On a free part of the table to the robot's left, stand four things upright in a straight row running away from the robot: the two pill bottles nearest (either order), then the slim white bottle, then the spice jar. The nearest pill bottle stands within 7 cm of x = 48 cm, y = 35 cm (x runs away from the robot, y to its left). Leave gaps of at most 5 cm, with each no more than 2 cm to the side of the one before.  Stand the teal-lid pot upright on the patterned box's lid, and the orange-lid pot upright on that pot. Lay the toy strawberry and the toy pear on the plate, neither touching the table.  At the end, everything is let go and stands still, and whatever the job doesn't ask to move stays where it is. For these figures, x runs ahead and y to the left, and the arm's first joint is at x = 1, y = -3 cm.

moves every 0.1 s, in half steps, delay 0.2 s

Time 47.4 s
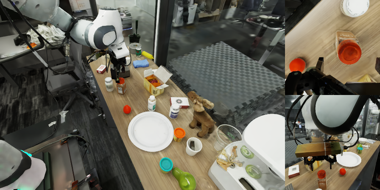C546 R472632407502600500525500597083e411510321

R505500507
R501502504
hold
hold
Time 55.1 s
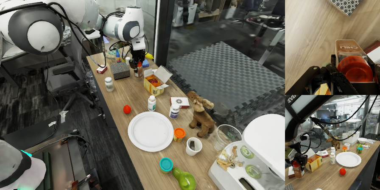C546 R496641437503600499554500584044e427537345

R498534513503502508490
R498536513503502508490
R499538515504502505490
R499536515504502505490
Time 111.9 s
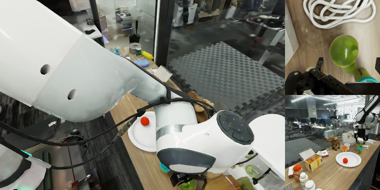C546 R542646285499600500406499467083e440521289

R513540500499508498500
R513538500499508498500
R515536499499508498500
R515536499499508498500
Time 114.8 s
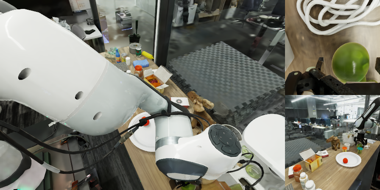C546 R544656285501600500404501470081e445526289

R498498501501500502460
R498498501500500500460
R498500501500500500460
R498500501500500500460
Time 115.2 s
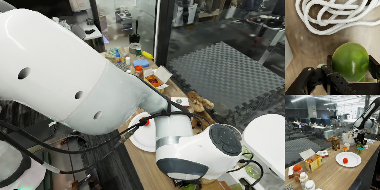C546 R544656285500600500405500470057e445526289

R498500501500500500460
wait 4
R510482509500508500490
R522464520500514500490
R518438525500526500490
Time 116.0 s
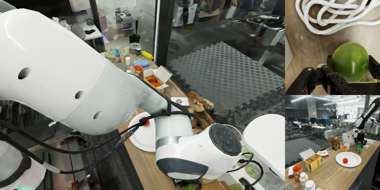C546 R544656285500600500404500471057e445526289

R512414528500536500490
R496406536500544500490
R481404541500546500490
R466416553501548497490
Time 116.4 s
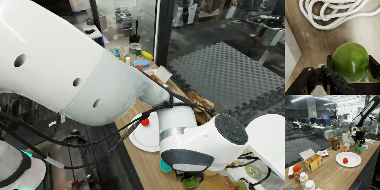C546 R546649289499600500401499486057e443524291

R452432562501548497490
R440450569502550499490
R430460572502550499490
R428468571504550499490
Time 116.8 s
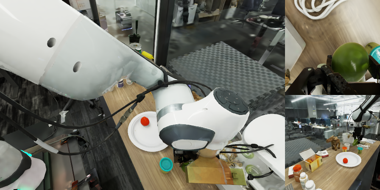C546 R543639298500600499401500510057e437518294

R428474571504550499490
R429480568503550497490
R434484569503550497490
R436492570504550494490
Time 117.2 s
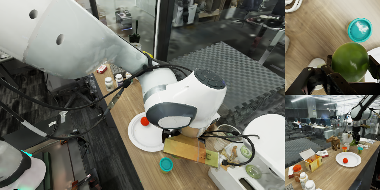C546 R533636310498600498406498535057e430514298

R441496571504550492490
R446508569504550492490
R450518567504550492490
R458536560504550492490
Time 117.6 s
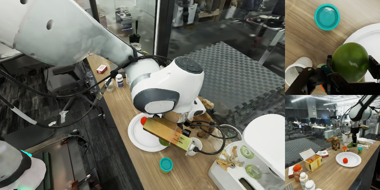C546 R524637322497600498418498557057e426511301

R467546550504548492490
R479538531504536492490
R494542517504526494490
R503542508504518494490
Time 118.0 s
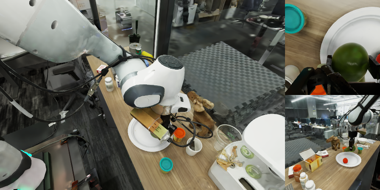C546 R517643330497600498433499574057e425511303

R508542504504514494490
R508540505504512494490
R509530507504510494490
R511524507504506494490
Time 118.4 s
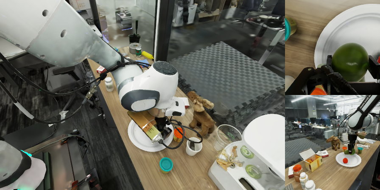C546 R516649331498600498438500578057e426512305

R511520507504504494490
R510518505504504494490
R510520505504504494490
R510520505504504494490
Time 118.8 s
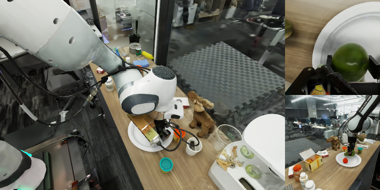C546 R516652331498600498439500579057e428514306

R510520505505504496490
R510514505505504496490
R512508504504502494490
R514502503504502494490
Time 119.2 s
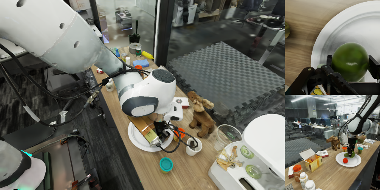C546 R516655331497600498439500580057e430515306

R514500503504502494490
R512500504504502494490
R512500504504502494490
R510500503
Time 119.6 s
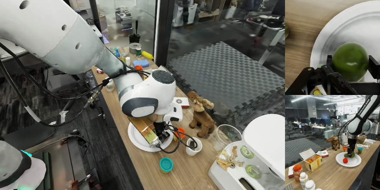C546 R516655331498600498440500580057e430515306

R504502501
hold
hold
hold
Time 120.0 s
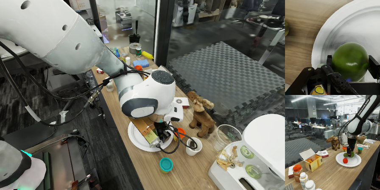C546 R518655332500600499441500581057e430515307

hold
hold
hold
hold
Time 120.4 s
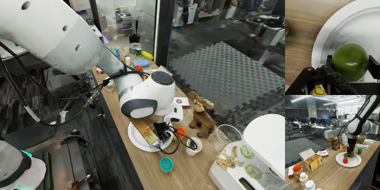C546 R517655332500600500440500580057e430515307

R500498500500500500526
R500498500500500500526
R500498500500500500526
R500498500500500500520
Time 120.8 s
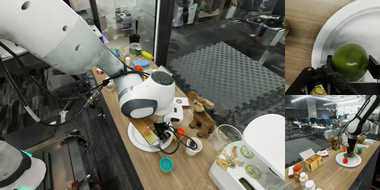C546 R517655332500600500440500580063e430515307

R500498500500500500511
hold
hold
hold
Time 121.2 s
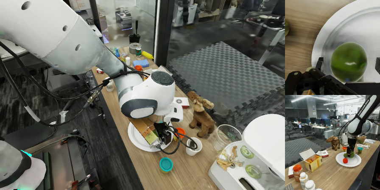C546 R517655332500600500440500580083e430515307

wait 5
R500474500
R500452500
R502432487500504500500
R500420470499506503500
R501430444499510504500
R503444427498512505500
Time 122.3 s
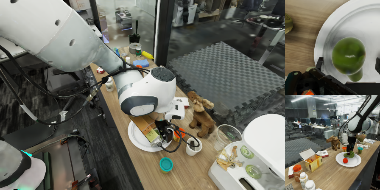C546 R519649331502600501441501581083e427513305

R507464413498514505500
R506478406498514505500
R508490406498512507500
R506494411500512506500
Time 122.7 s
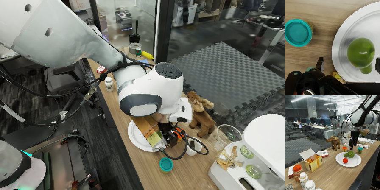C546 R522641320502600500447501585083e424510301

R503496437500508506500
R502500448500508506500
R502502459500506506500
R503504463500506506500
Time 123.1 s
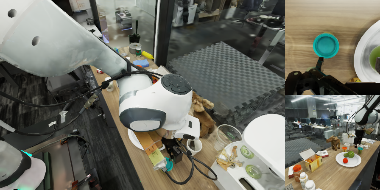C546 R524641308502600500451501587083e424510299

R504506464500506506500
R503508473500504506500
R504514482
R503518486
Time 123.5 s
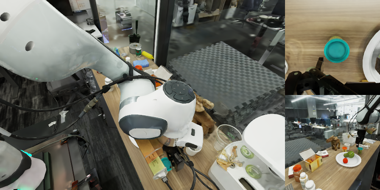C546 R524641303502600500454501589083e424510298

R504522488
R506526487
R508526487499502504500
R510524488
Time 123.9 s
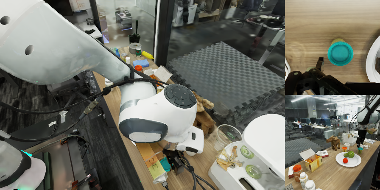C546 R524643301501600500454500589083e425511297

R512518491
R514514493
R515510495
R515510495
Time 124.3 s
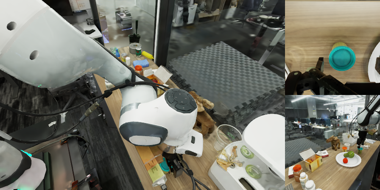C546 R523645300500600500455500589083e426511297

R515510495
R515510495
R513508495
R510508498
R504504501
hold
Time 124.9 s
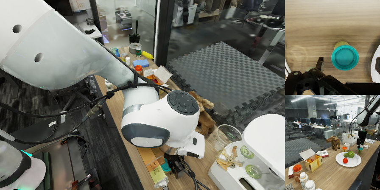C546 R525646299500600500455500589083e427512297

R499498503
R497496503
R497496503
R496498501
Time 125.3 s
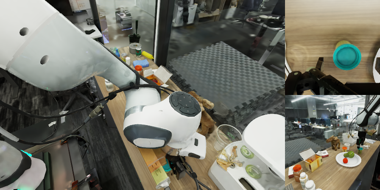C546 R525646300500600500455500589083e429513298

R496498501
R496498499
R496498499
R496496501
R496496501
R498508501
R501516497
R501522497
R503522497
R503526497
R506528498
R508530499
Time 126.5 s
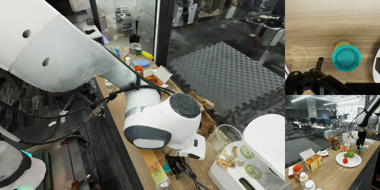C546 R525648300499600500455499589083e429513298

R510530498
R510528498
R510522498
R510516498
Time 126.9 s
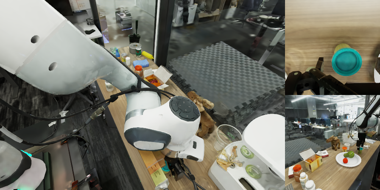C546 R524650300498600500455499589083e430514298

R510512498
R510510498
R508508499
R506506498
